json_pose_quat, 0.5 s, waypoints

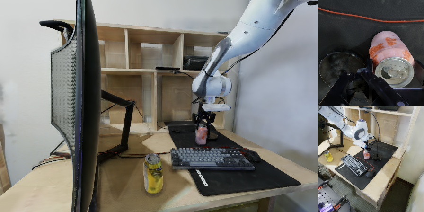R 666 13 112, 14 0 -99, 0 100 0, 64. Camera 13 388 367, 97 -15 -16, -15 -99 0
{"arm": {"position": [0.666, 0.013, 0.112], "rotation": [0.069, 0.001, 0.998, 0.000], "gripper": 0.064}}

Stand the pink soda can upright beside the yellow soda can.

{"arm": {"position": [0.649, 0.043, 0.190], "rotation": [0.066, 0.001, 0.998, -0.002]}}
